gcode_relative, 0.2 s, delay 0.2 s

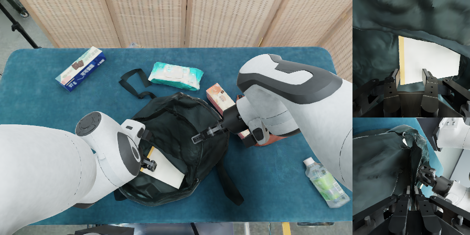R 371 -57 169, -29 72 -63, -47 46 75, 6. L 297 110 40, -10 -30 -95, -31 -90 31, 42. Camera 165 -9 841, 37 4 -93, 9 -100 0

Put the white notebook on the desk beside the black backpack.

T1 G91 G1 X0.0 Y0.0 Z0.0 A0.0 B0.0 C0.0 S0.3
T2 G91 G1 X-1.9 Y-8.6 Z-0.3 A-0.1 B0.1 C2.3 S42.0
